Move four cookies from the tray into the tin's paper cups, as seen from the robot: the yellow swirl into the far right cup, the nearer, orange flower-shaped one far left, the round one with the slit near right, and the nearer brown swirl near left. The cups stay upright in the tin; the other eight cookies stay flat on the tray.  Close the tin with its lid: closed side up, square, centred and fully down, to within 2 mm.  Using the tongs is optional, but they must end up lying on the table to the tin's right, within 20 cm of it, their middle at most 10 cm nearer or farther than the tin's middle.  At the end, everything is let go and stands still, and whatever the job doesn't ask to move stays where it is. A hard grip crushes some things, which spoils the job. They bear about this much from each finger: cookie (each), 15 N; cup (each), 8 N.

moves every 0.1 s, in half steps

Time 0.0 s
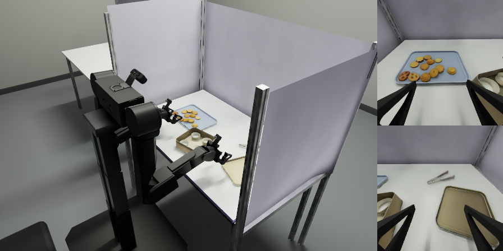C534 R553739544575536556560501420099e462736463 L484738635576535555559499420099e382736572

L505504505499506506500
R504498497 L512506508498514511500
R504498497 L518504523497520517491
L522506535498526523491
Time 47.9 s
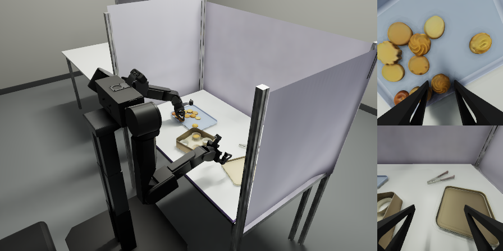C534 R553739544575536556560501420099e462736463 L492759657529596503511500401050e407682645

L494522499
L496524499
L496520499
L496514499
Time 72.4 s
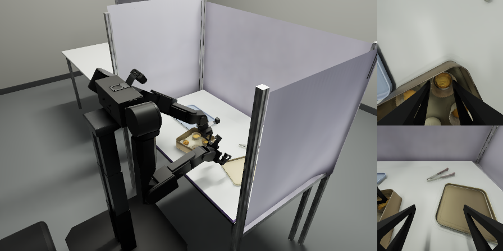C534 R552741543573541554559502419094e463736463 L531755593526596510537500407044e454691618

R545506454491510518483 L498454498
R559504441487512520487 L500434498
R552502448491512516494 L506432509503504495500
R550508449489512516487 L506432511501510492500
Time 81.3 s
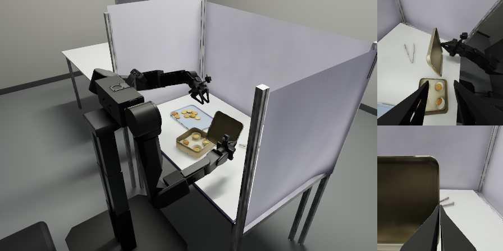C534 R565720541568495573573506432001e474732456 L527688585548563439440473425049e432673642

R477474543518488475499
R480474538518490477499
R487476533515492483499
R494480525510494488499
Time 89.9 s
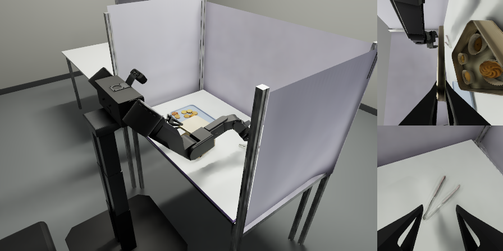C534 R594739576564575518526502403065e509715514 L495727589599515501485599498012e392697638

R508506486 L501526492
R506504489 L499522492
R503502495e514494487 L499518492
Re514494489 L498512490
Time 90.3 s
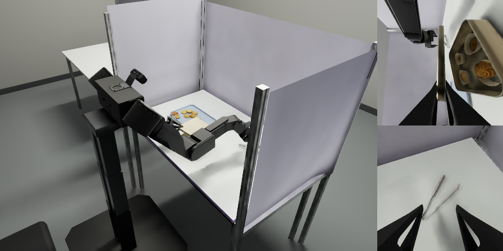C534 R594740575563575518526502403065e510714512 L494731589599515501485599498012e392699637

R505498495 L500512490
R502496498 L500514490
L498516490
L498512490
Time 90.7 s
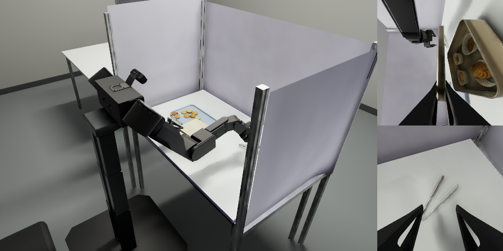C534 R594740574564575517526500403065e511714512 L495733589599515501485599498012e392700636

L498504490
L500500490
L500500490
L500500490
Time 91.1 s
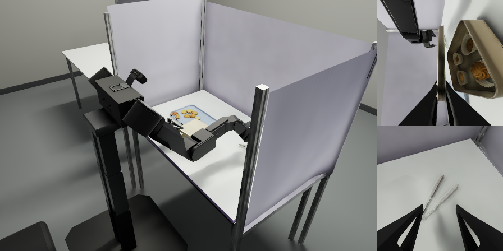C534 R594740574564575517526500403066e511714511 L495734588599515501485599498012e392700636

L499500492
L499500496
hold
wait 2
L499514496499502496490
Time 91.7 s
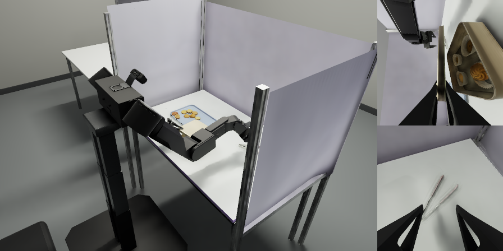C534 R594740574564575517526500403066e511714511 L495733588599513500487599498012e392701635

L497530492
L495552497502498500490
L496546499
L498536502500498500490
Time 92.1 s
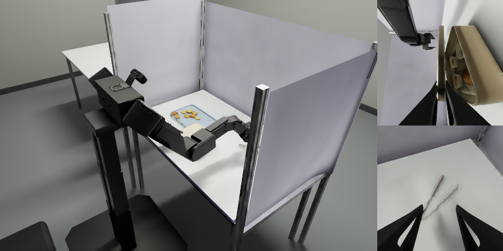C534 R594740574564575517526500403066e511714511 L494740586599511499489599498012e393704632

L496526503
L497524505502498500490
L496520503
L492516503500500500490
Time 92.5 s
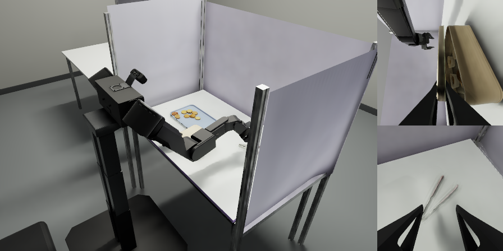C534 R594740574564575517526500403066e511714511 L493743586600509500491600498012e393706631

L488512502500500498490
L487512504
L487512504
L489508506502498500490
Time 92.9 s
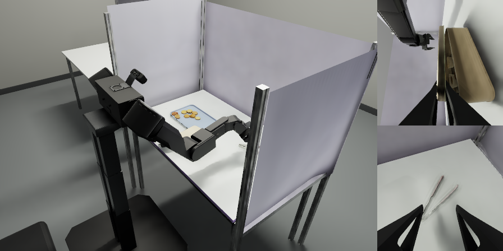C534 R594740574564575517526500403066e511714511 L492744585600507499493600498012e392707630

L491506506
L493508507
L495506509
L497504509
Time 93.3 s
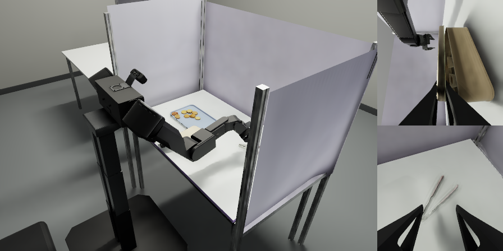C534 R594740574564575517526500403066e511714511 L491745585600507499493600498012e391707630

L497504509
L499502504
L499502504
L499502504
hold
L499502504
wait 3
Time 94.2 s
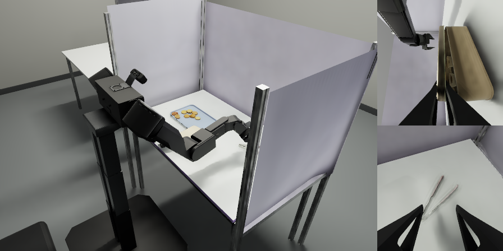C534 R594740574564575517526500403066e511714511 L491745585600507499493600498012e391707630

hold
hold
L500500500500500500514
L500500500500500500506
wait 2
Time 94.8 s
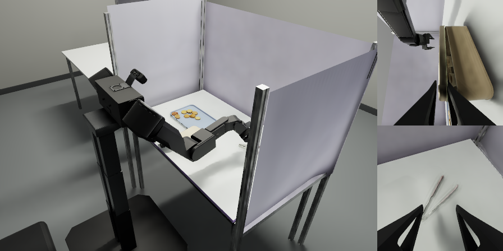C534 R594740574564575517526500403066e511714511 L491745585600507499493600498018e391707630

hold
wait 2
R491512516 L496498499
R479524530 L492498499
R463544547 L486498498
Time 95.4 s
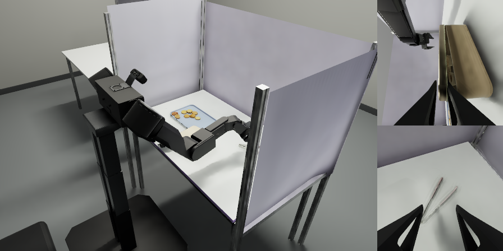C534 R595740575566573517524501403066e510714513 L490745586600508500492600499018e390707630

R446562564497498507500 L481500493
R449560557497496509500 L480498489
R466554536497496507500 L480498487
R482550513e503494506 L478496490
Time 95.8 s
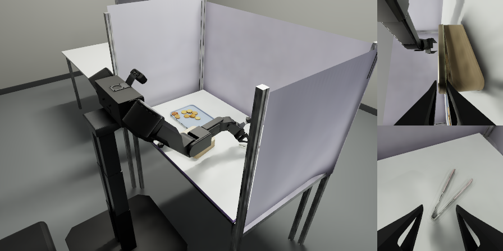C534 R588748584565574518525502403066e507714518 L487746586600508500492600499018e388706630

R485540507e508494499 L474500488
R494524499494498501500 L474502488
R503512491 L467498487
R499512494 L461492488
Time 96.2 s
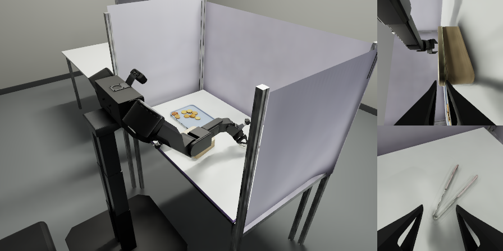C534 R587751585565574518525502403066e508713518 L482747586600508500492600499018e385705631

R497512496 L465478488
R495512497 L476468488
R498510498 L485460486
R498506498e513494494 L488466488
